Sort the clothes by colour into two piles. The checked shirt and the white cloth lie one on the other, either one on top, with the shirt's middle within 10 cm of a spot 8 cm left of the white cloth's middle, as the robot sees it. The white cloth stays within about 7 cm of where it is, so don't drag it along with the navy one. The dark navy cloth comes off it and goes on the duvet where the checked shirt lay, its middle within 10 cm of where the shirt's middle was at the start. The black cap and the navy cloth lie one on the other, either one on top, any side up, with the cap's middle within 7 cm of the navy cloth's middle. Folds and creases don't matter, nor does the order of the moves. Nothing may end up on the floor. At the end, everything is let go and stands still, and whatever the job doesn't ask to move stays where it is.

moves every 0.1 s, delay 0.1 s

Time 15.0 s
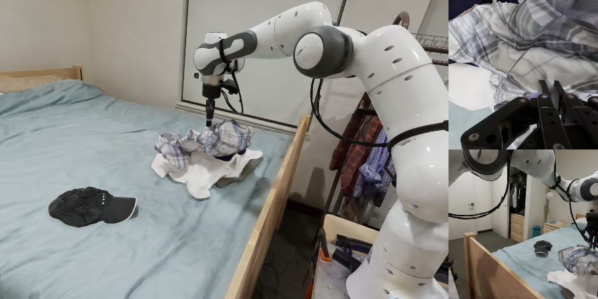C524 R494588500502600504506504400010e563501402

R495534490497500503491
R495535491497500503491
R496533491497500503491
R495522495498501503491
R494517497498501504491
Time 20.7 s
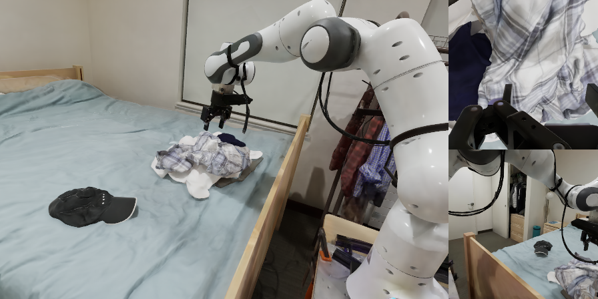C524 R499591503489599507422495438081e566495399

R522479502499526502500
R523481503500526502500
R524482504500526502500
R525483504499526502500
R526484505499526502500
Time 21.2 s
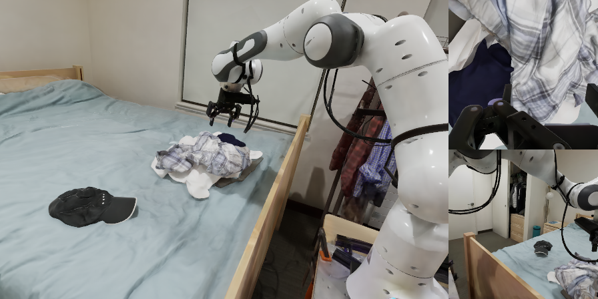C524 R506589508487599511407492464081e568493399

R525485505499526502500
R524486505499526502500
R523487505499526502500
R523487505499526502500
R522487505500526503500
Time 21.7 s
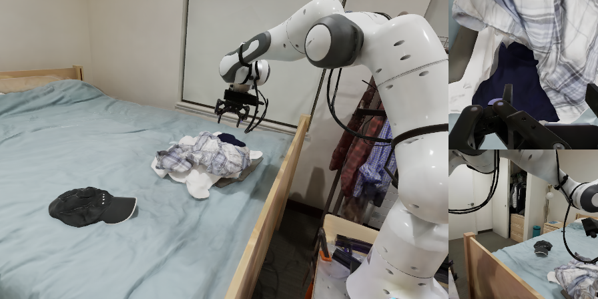C524 R515589515488598515401488501081e569492399

R522488506500526503500
R515488501499518502500
R514488500499517501500
R512488500499516501500
R512488501499516501500
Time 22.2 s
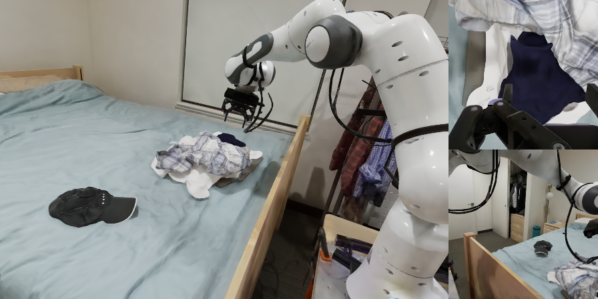C524 R522589519489598519405484528081e569492399

R509489498499511501500
R508490498500509501500
R507491499500509500500
R508491499499509500500
R508490499499510500500
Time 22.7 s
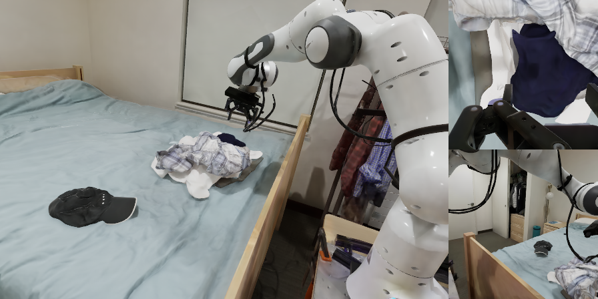C524 R525588521490597520410482540081e569492399

R508491500499510501500
R506491499499507500500
R503491498499504500500
R501491496
R500491496
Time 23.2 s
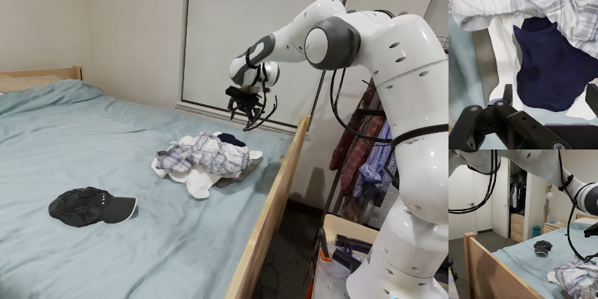C524 R527588522490597521414481548081e570492399

R500490496
R500490496
R500491496
R499492495
R500494495
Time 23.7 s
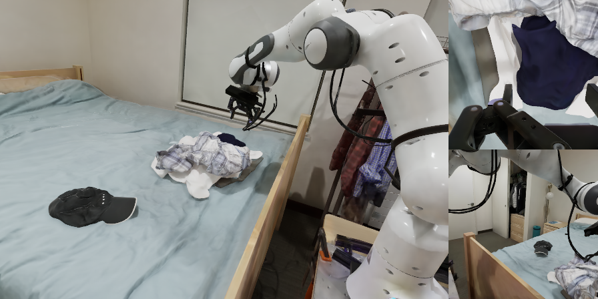C524 R527587522491597522415481548081e569492398

R501495495
R502497497
R501499498
hold
hold
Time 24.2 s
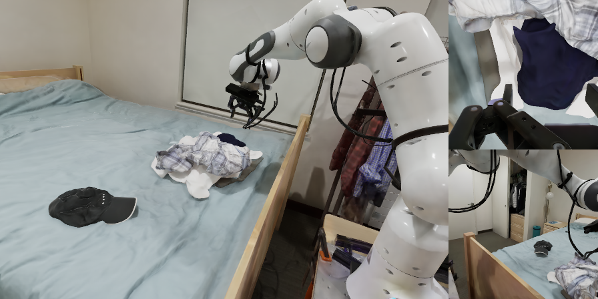C524 R527586521491598520415482549081e569491398

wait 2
R497516502500503500500
R493530503500507501500
R490544505500509502500
R490539507501507502500
R489542510502507502500
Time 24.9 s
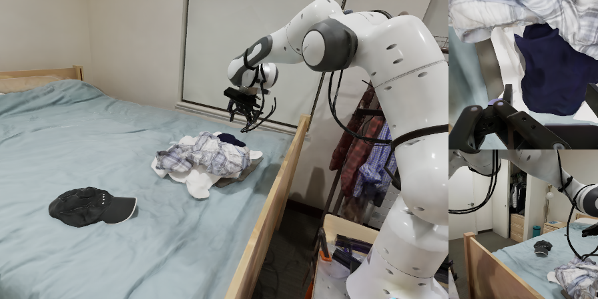C524 R526594520491598518418483555081e567494399

R488542512502508502500
R486545514502510502500
R488535514502507502500
R489535517503505502500
R490532518503503502500
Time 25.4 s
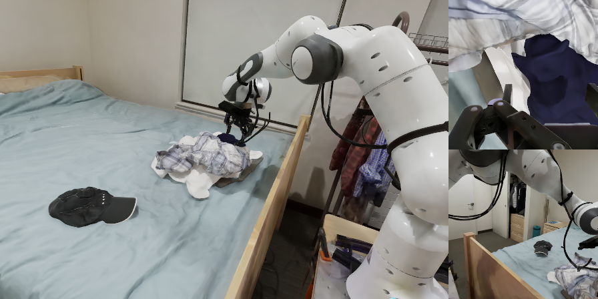C524 R524608520492598518424483562081e564501403

R491531518503502502500
R492529517503501501500
R493525517503501502500
R494521516503501502500
R494517515503500502500
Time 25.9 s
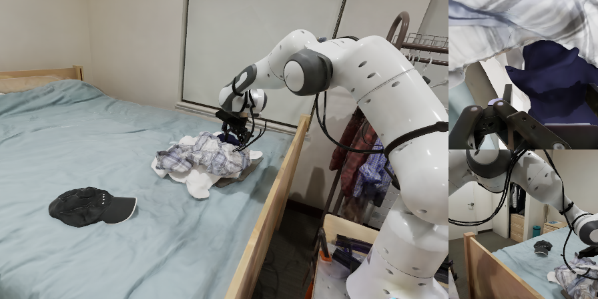C524 R522616522492598518424483563081e562507406

R495515514502500502500
R494514513502500502500
R494514513502500502500
R495514513502500502500
R495513512503501502500
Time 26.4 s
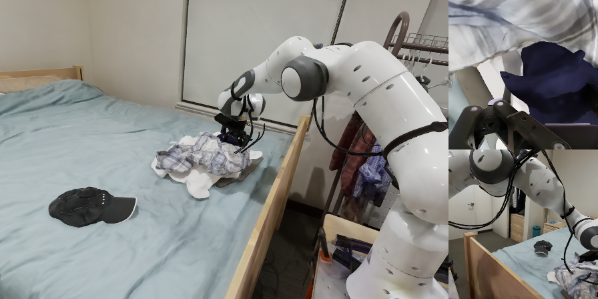C524 R522620524492598518424483563081e561511407

R496511511502501502460
R497510510502501502460
R498510510502500502460
R500512509502500501460
R501513508502501501460
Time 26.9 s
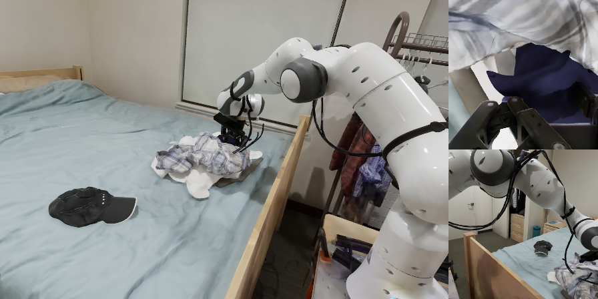C524 R520620525491598519424481563050e561512408

R503513506501501500460
R504512504501500500460
R505511503500500499468
R506511502500500499477
R506511501500500499486
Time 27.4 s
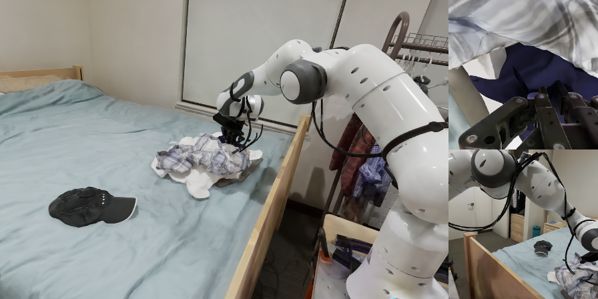C524 R519621526490597520425479563010e562513409

R505511501500500499491
R504509501500500499491
R503507501500500499491
R503507501
R503507501
R503506501
R503506501
R502506501
R502506501
R502506501
R502506501
R502506501
R502506501
R502506501
R502506501
R502506501
R502506501
R502506501
R502506501
R502506501
R502502501
R502498501
R506487500
R509475499
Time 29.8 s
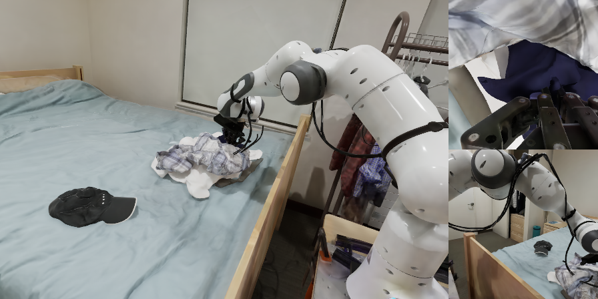C524 R520622526490598520425480563010e562512409

R518454498
R526436495
R529421489498498498491
R523434485498497498491
R521431480496494498491
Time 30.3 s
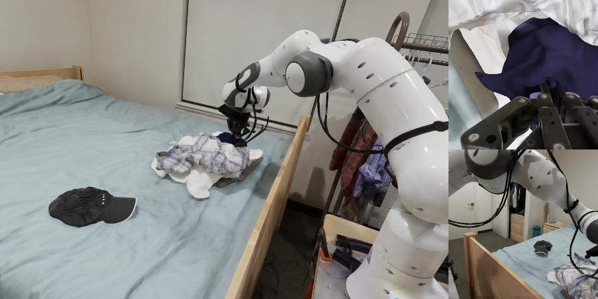C524 R525608529491597521426479564010e565507407

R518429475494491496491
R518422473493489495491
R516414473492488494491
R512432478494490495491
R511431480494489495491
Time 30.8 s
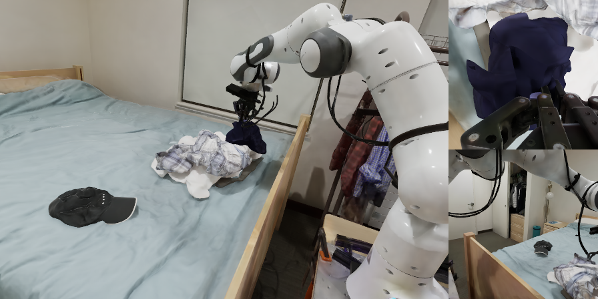C524 R530583523492599513420486559005e570495402

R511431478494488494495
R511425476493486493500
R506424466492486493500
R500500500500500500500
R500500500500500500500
